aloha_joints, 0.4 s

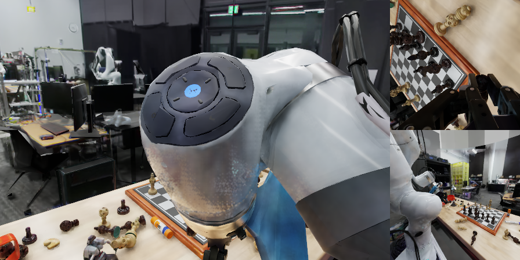R joints 28 -24 29 -154 -30 114 39, 284 182 141, 34 -56 -75, -38 65 -66, 16. Camera 58 465 412, 72 -65 -24, -67 -74 3
[0.485, -0.424, 0.503, -2.692, -0.522, 1.992, 0.684, 0.19]

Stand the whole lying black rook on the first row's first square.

[0.482, -0.291, 0.506, -2.552, -0.624, 1.793, 0.360, 0.00]
